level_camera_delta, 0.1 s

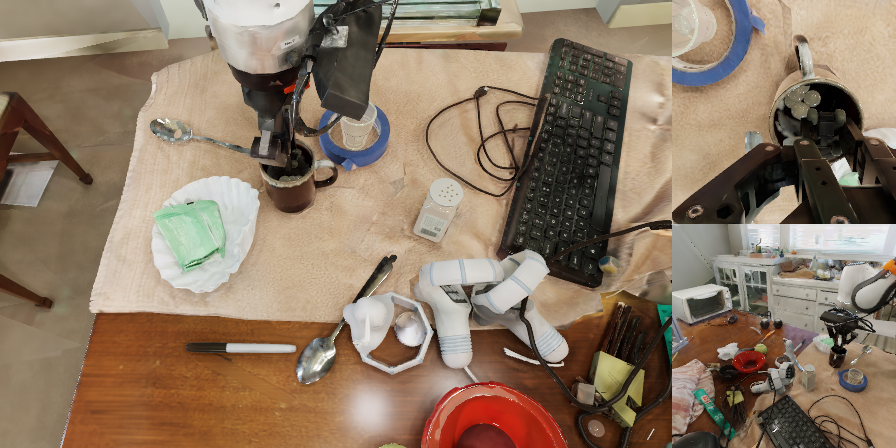R -63 442 326, 0 100 0, -17 0 -99, 25. Camera 556, 0 89 46, 100 0 0

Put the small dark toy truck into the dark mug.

R499520500500500500475
